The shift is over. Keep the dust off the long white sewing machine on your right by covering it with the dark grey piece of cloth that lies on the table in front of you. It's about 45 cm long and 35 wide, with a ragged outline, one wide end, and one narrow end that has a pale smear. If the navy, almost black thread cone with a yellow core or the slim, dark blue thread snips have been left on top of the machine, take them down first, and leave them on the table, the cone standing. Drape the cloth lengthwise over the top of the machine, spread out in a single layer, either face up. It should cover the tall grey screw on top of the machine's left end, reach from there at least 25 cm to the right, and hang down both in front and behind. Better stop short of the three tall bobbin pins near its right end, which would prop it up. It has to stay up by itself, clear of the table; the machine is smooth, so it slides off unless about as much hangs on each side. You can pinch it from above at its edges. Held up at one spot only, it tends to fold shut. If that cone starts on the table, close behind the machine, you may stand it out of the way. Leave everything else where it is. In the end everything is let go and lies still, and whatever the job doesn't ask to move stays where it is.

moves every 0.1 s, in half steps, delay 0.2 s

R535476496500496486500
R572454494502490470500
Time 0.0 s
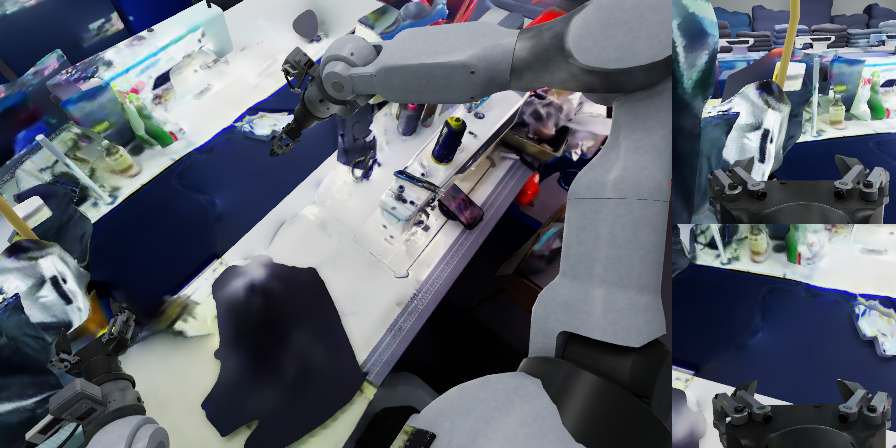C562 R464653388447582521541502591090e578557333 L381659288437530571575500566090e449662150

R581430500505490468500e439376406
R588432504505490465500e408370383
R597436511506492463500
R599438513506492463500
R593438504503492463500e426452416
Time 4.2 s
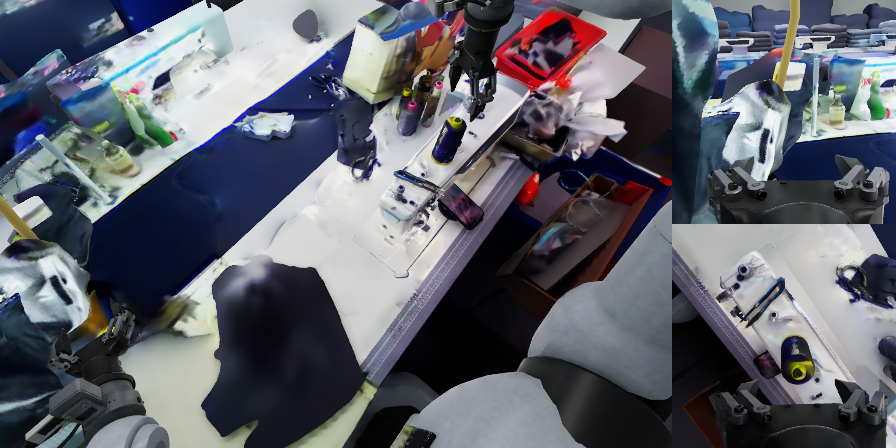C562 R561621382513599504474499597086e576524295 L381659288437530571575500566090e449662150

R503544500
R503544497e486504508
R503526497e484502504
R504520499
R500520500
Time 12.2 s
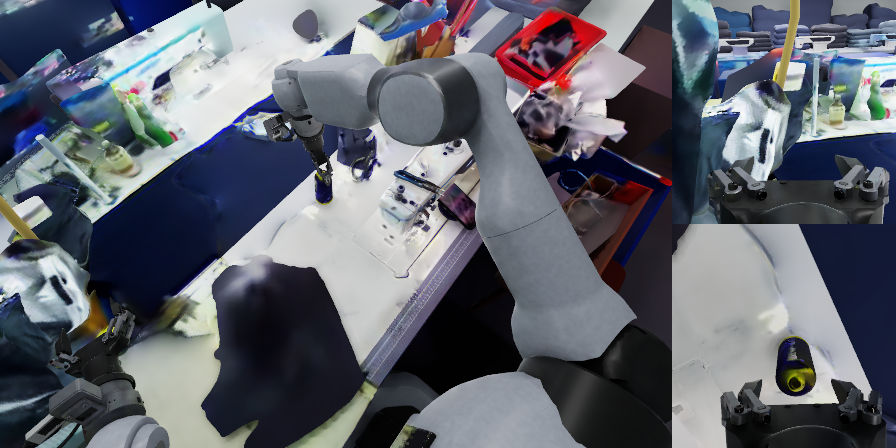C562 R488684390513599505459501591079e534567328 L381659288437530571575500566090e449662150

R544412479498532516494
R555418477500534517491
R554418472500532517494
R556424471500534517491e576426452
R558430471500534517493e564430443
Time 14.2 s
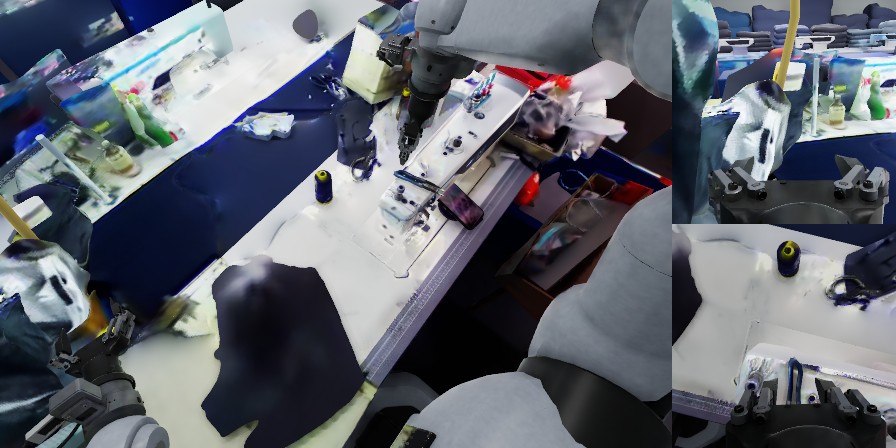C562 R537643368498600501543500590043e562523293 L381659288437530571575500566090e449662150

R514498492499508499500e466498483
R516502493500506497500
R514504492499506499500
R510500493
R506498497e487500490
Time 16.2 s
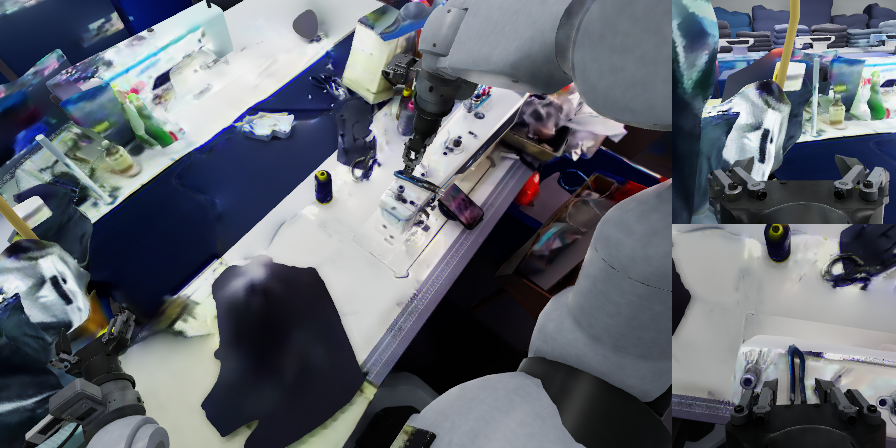C562 R541651366501600500551499586043e554525292 L381659288437530571575500566090e449662150

R500516497
R500512500
R500514500
R499518499
R499518499
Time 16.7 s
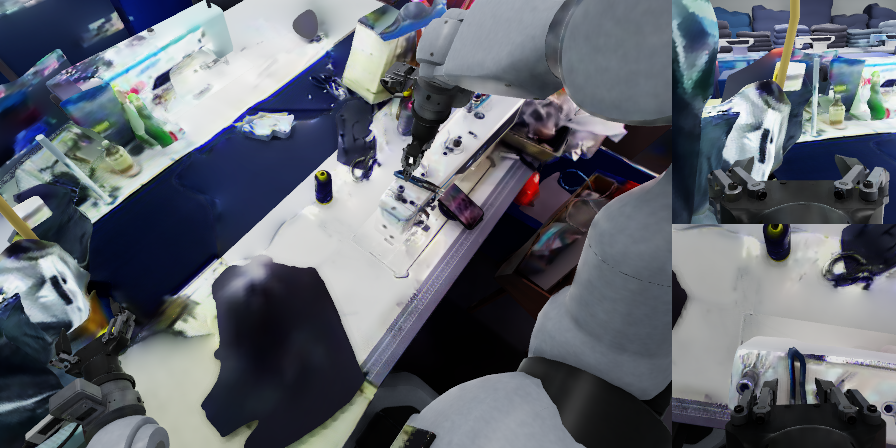C562 R541655366501600500551499586043e553526294 L381659288437530571575500566090e449662150

R499516499
R499510499499500501460
R499504499499500501460
R500502500500500500468
R500502500500500500480
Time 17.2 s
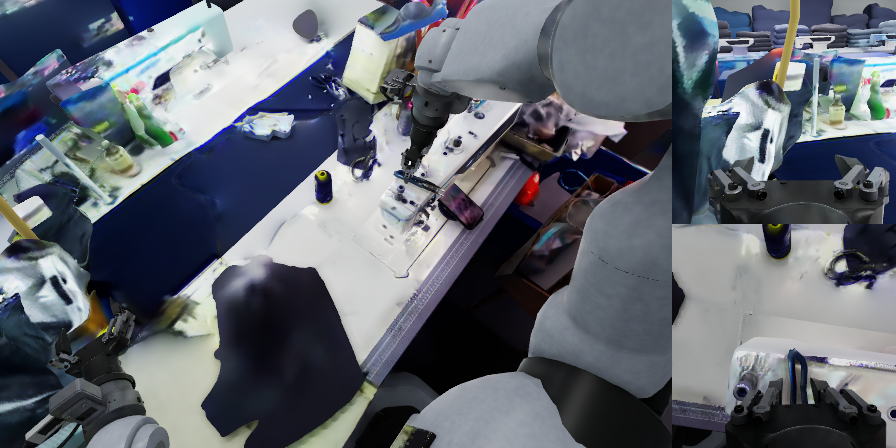C562 R541658366500600500551500586032e553527296 L381659288437530571575500566090e449662150

R499502501500500500480
R500502500500500500480
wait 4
R494472503 L517506492493506501500
R489442506 L533510485487514501500
R486420514 L543512481486518503500e472436446
R491444514 L528508486490510501500e469438457
R470466509503494500490 L530506488487512504495
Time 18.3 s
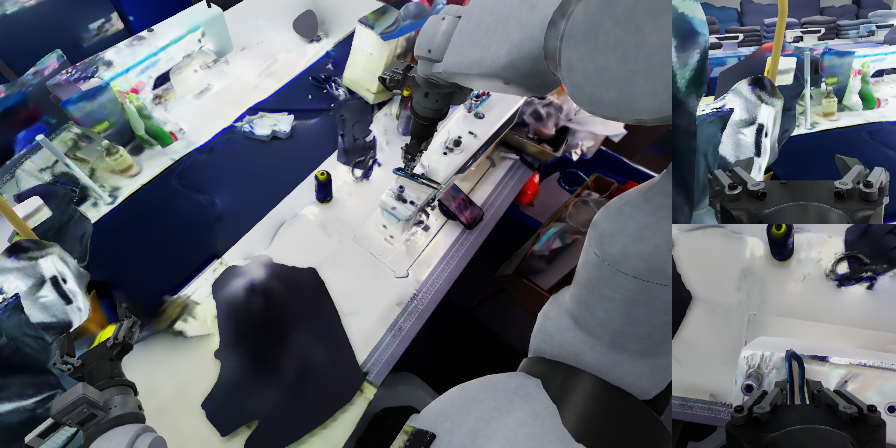C562 R539652365500600499552501586021e553526294 L385660286441534573579504561090e448658146

R443476502500486500490 L541508488487516504495
R426474502501482501490 L543510481484518504500
R429488502503482500490 L546514481483518503500e479428462
R428500500501482499490 L544514479484516504500e476420464
R427508496499482499490 L540508481486516505500
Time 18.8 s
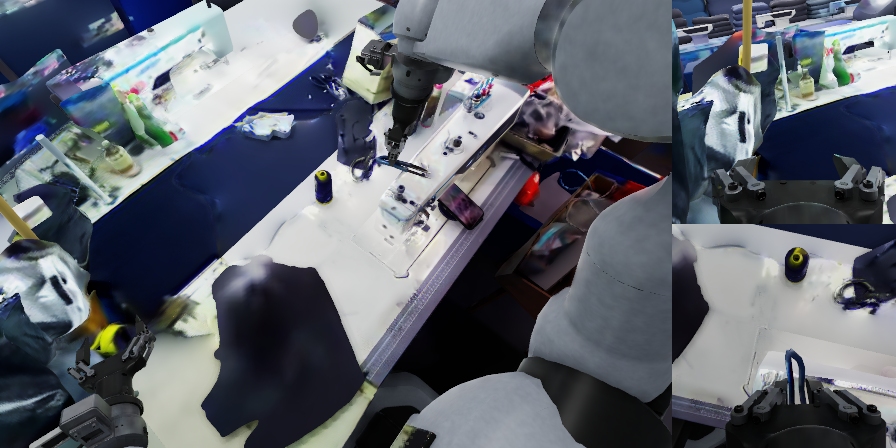C562 R528644367499600500544501590021e550525291 L394663282450542576586513550086e443646137

R450504501500488500490 L531508489490512501500
R453512501503488500490 L528506489490512501494
R445524498501486499490 L537508486486516503494e490450484
R431532492500482500490 L540508481484516504500e490442481
R453520495500488500490e494512520 L527504488490510504500
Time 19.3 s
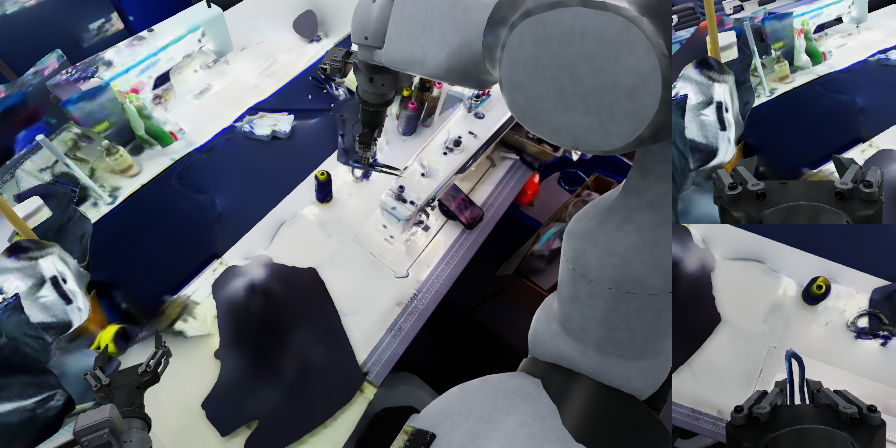C562 R513647366500600500532500595021e544529293 L403666278459549576591519537083e441633131

R460526497500490500490e500512523 L530508488490512501500
R455538497501488501490 L537510484487516501500
R446550491500486500490 L538508479484516504500
R465532492500492500490 L528506489490510504500e494468494
R468536495500492500490e493518524 L528504489491510503495e494466494
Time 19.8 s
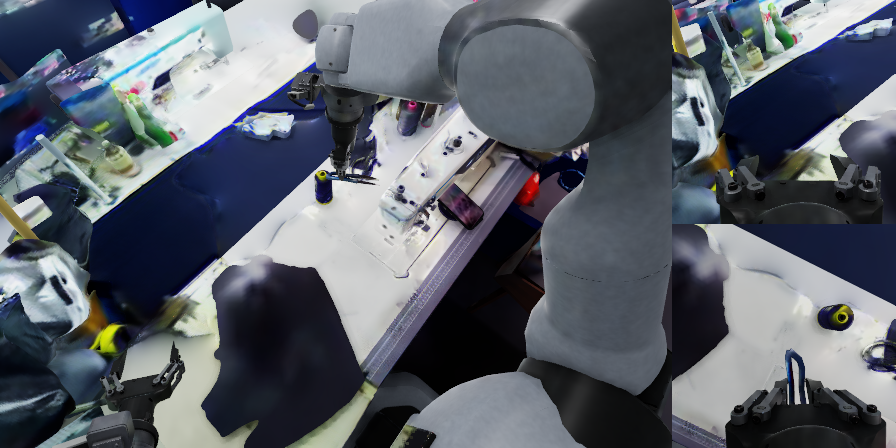C562 R501656364500600500521500598021e539533298 L411668273467557575594525522080e440624127

R465548495500490500490e493524530 L534508483486514503495
R461562488500490500490 L541510482484518504500
R472538494500492500490 L528504489491512503500
R472538494500492500490 L527506485490510501500
R463548497500490500490e485530528 L536510482487514501500
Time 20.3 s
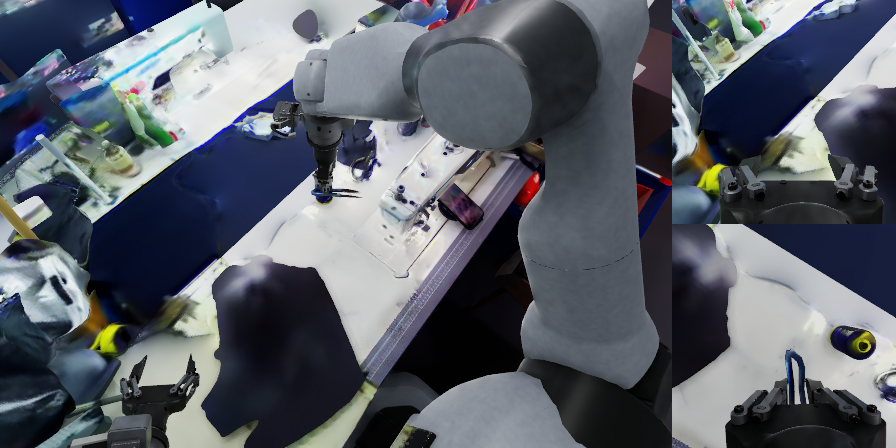C562 R492668362500600499513501599021e534539304 L420671270474564572595529508076e439618126

R461562488500488500490e484538535 L540510481484516504500
R472540494500492500490 L527506488490512504500
R477540494500494500490 L526506486489512503494
R473552498500492500490 L533510482486514503494
R469566491500490500490 L540508481486516503500
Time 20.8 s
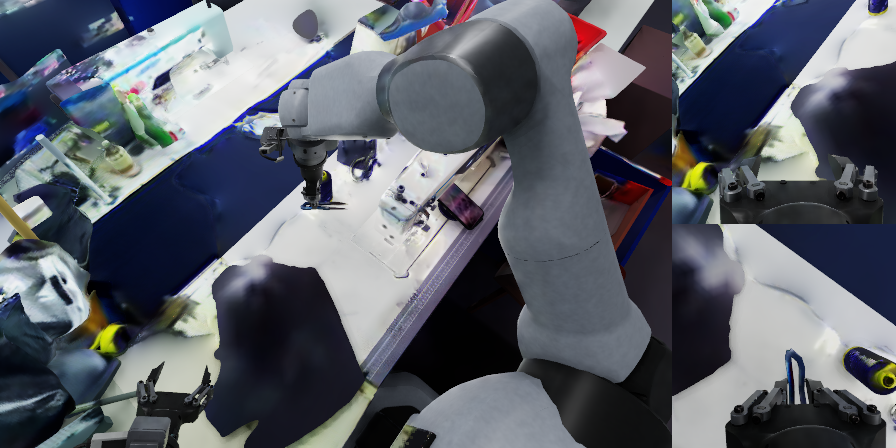C562 R485680361500600499506501600021e530547310 L428673266481571567595531495075e437608126

R477544494501492499490e494530525 L530506488490512501500
R485544496e501530530 L527506488490512504500
R483556497 L534510483487514504500
R489572491 L541510479484516504500
R492546494 L527506485490512501500
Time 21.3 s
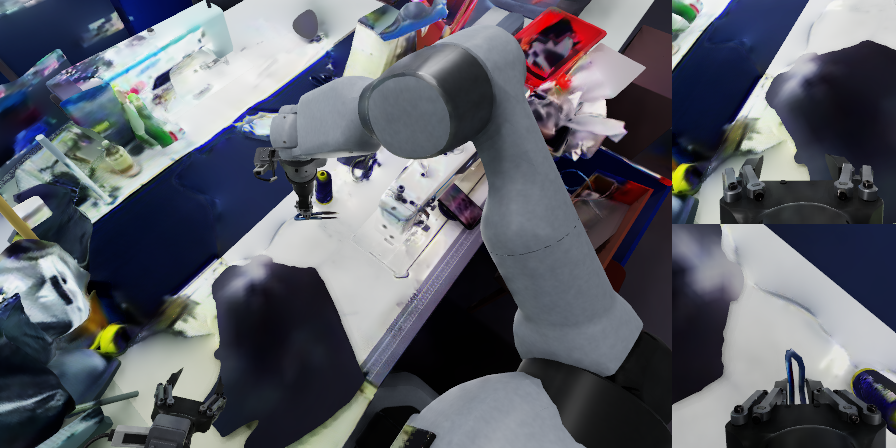C562 R479694360500600500501500600021e527555315 L436675262487578561593531480071e435597129

R493540498 L531508483489514503494
R490540501e501530521 L538512482486516503495
R496546496e503532523 L541510482484516504500e491440534
R496524499 L523506486491508503500e497450525
R496512501 L519504490493508501500
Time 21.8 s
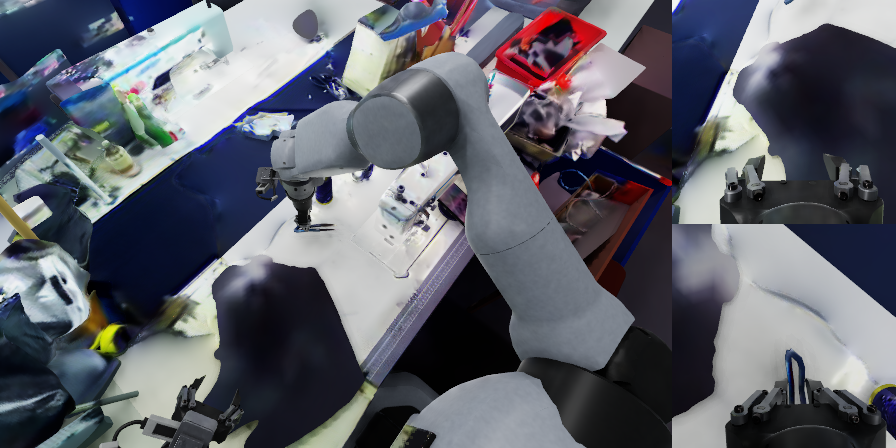C562 R478706358501600500500500600021e524564319 L444678258492584554589530466066e434588133

R496508504 L520506489493508501500
R499510501 L519504490493508501500
R499506501 L517504492493508501500e501454527
R497504503 L513502493494506503500e502444534
R497506503 L509502492494506503500
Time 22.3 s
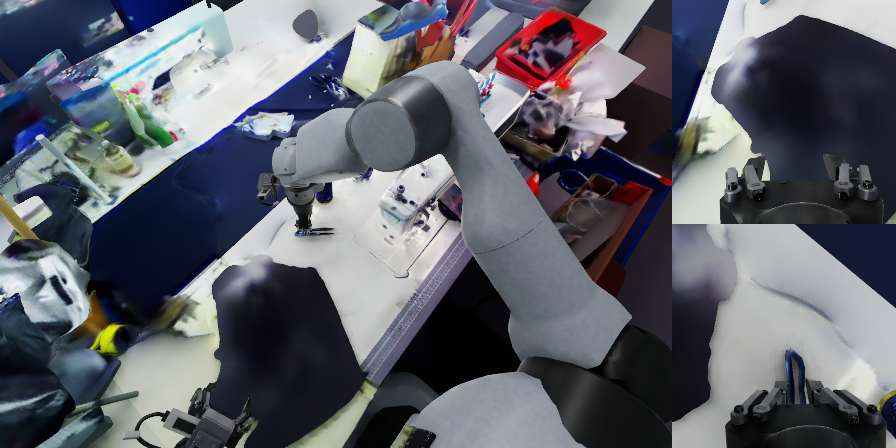C562 R478711358501600500500500600021e523567321 L449679255495587548586528458066e433580138

R497506503e507506510 L513504493496506501500
R497506503e508506511 L514504495496506501500e505456528
R497502503 L510502496e508448531
R499498501500500500530 L499500496
R500498503500500500530
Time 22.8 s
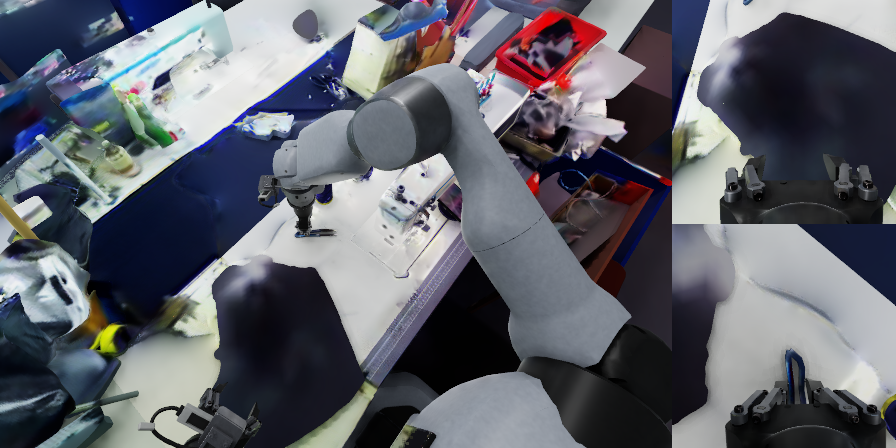C562 R478713358500600499501501600021e524569323 L453680254497589545583527452066e433569145

R500498503500500500526
R500498503500500500509
hold
hold
hold
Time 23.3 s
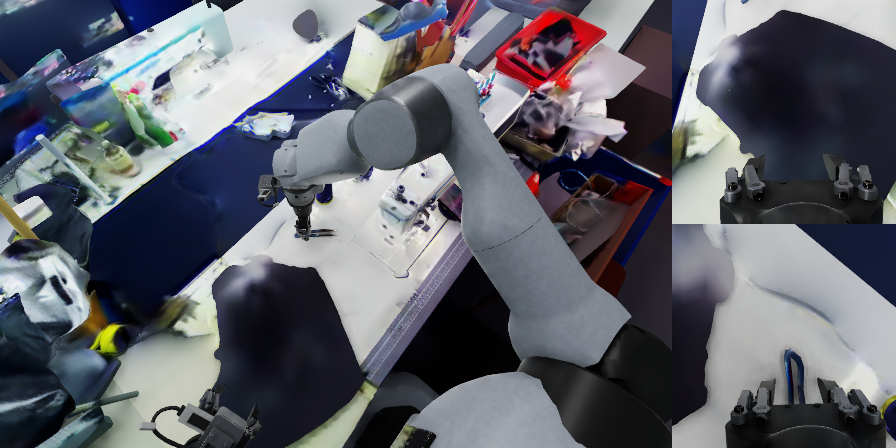C562 R477713358500600499501501600049e524569323 L453680253496590544583527451066e434565148

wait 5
R499470499 L521508490493508501494
R499440499 L541518479483516503494
R496432501 L547522477482518501500e505442574
R478448488501492501500 L551524475483520503500e510436588
R459458475500484500500 L551526470479522507500
R459470475500486500500 L543520475483516503500
R449484477501486501500 L541518479484516501495
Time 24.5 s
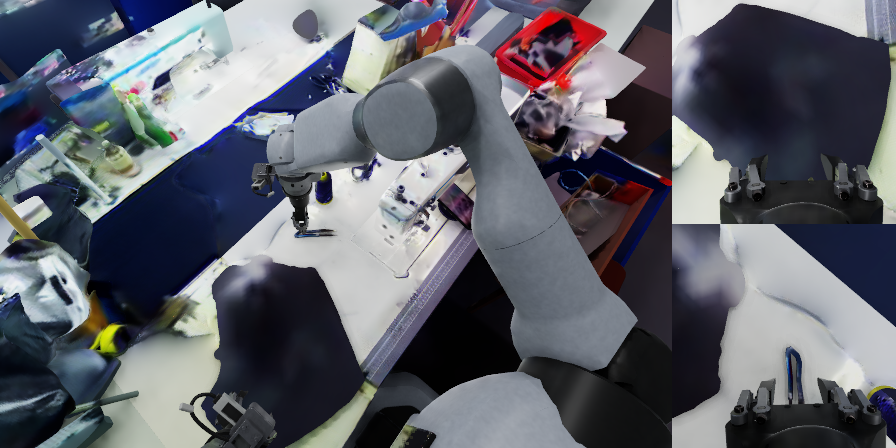C562 R475701357500600499497501600049e526562320 L463684248499595532574522437061e435555162

R442496470501482501500 L546522475483518503495e527452597
R438500465500480500500 L547522477483518503500e537446607
R440502467500480500500 L539520474482518504500
R440502469501480501500 L543518478483518503500
R441500468500482500500e480522494 L544520479484516501500e537476592
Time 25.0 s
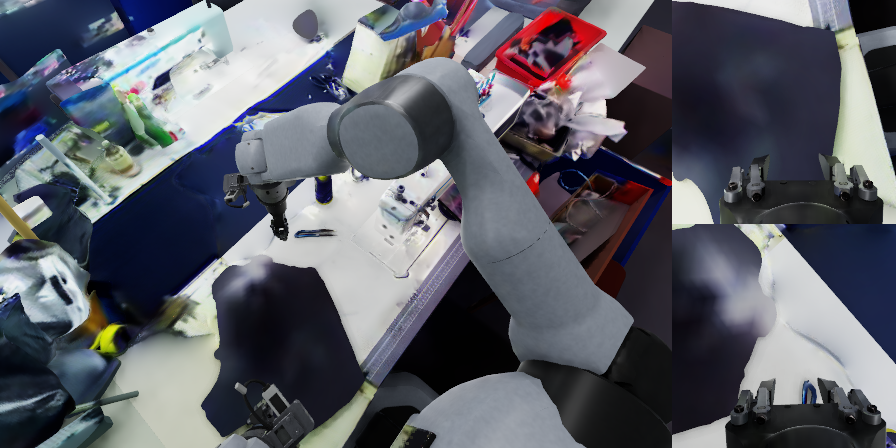C562 R462698350500600500483500598049e519563315 L473689243501598518563514424056e440546183

R464500480500490500500e494518506 L528512486490510501500e544470574
R466502483499492501500 L516508487493510504494
R472502485499490501500 L517510489493508501494
R469502483499490501500 L523510489492508500500e521496544
R475500486501492501500 L519508490493506501500e523494541
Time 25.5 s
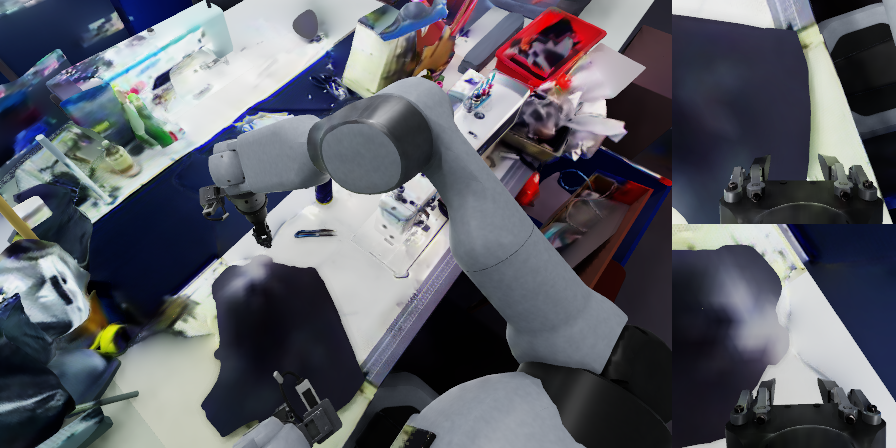C562 R452698345501600500471500596049e515567313 L481693239500600508554507416053e447541200

R479500487501494501500 L514506495496506501500
R482500487500494500500e500512508 L511506497496506501500
R485502490e503514511 L511506494494504500500
R482502487499496501500 L511506494494504500500
R483500488 L511506494496504501500
